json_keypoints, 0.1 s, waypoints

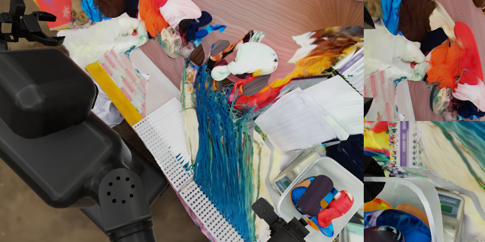R 236 -687 212, 26 -35 -90, 95 -6 30, 3. L 260 444 231, 75 -29 -60, -38 -93 -2, 94. Camera 98 -312 1116, 19 16 -97, 64 -76 0
{"right": {"points": [204.2, -644.5, 319.9, 224.7, -686.2, 208.6, 246.9, -687.5, 215.7]}, "left": {"points": [170.1, 479.1, 302.3, 238.2, 391.4, 229.2, 281.4, 497.3, 231.9]}}

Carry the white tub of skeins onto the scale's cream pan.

{"right": {"points": [218.6, -652.6, 318.4, 241.7, -693.3, 207.4, 260.7, -694.2, 213.6]}}
